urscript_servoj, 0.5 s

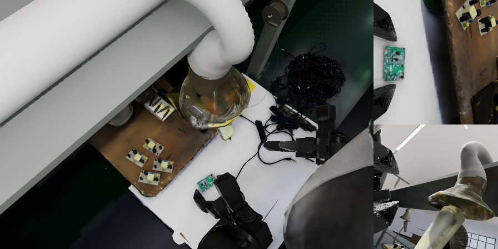R joints -13 -56 106 -110 -115 -60 72, 183 -83 219, 59 68 44, 52 9 -85, 48. L joints 130 139 53 -120 69 -22 76, 255 63 12, 67 -17 -72, -24 -97 0, 73. Camera 191 226 855, 27 -29 -92, -73 -69 0
servoj([-0.2344, -0.9711, 1.8530, -1.9279, -2.0007, -1.0409, 1.2549]) # right
rq_move(123) # right
servoj([2.2757, 2.4218, 0.9282, -2.1030, 1.2102, -0.3875, 1.3283]) # left
rq_move(53) # left

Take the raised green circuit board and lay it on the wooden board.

rq_move(120) # right
servoj([2.1646, 2.3532, 0.8860, -2.2407, 1.2373, -0.2640, 1.2983]) # left
rq_move(51) # left
